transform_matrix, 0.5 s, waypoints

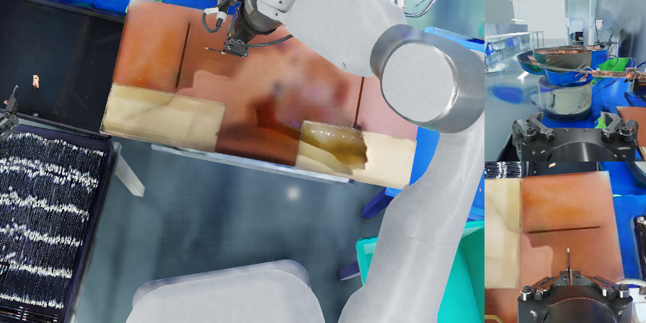R 592 -91 53, 13 32 -94, 93 -37 0, 4. L 541 326 154, 93 -25 -27, -26 -96 -1, 88. Camera 85 -47 1136, 25 -4 -97, -15 -99 0
right matrix: 0.351 0.927 0.128 0.592 0.871 -0.374 0.318 -0.091 0.342 0.000 -0.940 0.053; gripper: 0.004
left matrix: 0.260 -0.263 0.929 0.541 -0.077 -0.965 -0.252 0.326 0.963 -0.006 -0.271 0.154; gripper: 0.088

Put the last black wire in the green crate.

right matrix: 0.251 0.967 0.042 0.431 0.931 -0.254 0.262 -0.208 0.264 -0.027 -0.964 0.059; gripper: 0.000
